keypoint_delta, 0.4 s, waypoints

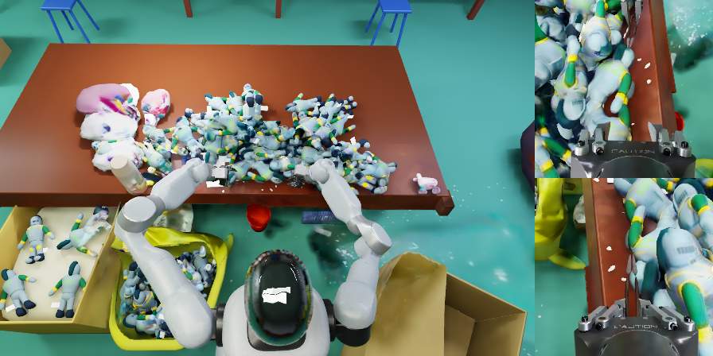R 120 1327 764, -43 85 31, 15 -27 95, 20. L -139 1261 750, 45 81 39, -3 45 -89, 57. Camera 1673, 1 86 51, 100 -1 0

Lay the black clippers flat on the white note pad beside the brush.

R382505499477479530467467517 L524540520501501497501497505
